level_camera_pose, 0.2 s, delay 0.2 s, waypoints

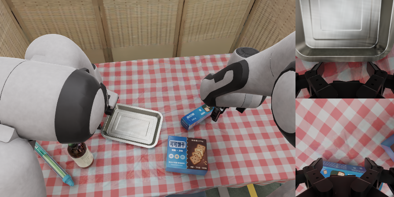R 310 732 454, 5 100 -1, -71 3 -70, 85. L -201 820 472, 1 100 -1, -24 -1 -97, 85. Camera 837, 0 81 58, 100 -1 0
R578683364505600499429503430085 L450705368501600499476499403085

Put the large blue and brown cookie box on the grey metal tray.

R575682361501600500430500428085 L449705366500600500478500403085
